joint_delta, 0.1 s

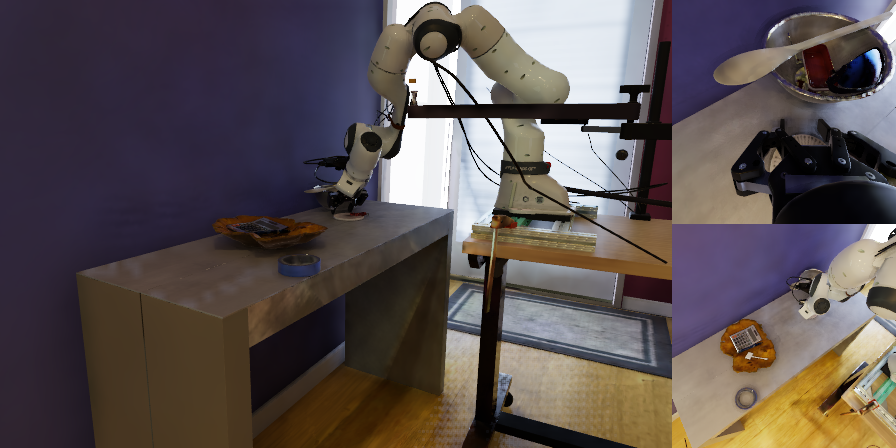R joints 47 49 -40 -119 -102 172 -14, 581 23 15, 51 -43 -74, -65 -76 -1, 60. Camera -186 1512 336, 46 -86 -22, -88 -47 1

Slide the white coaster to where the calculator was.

R502498499496499499499501
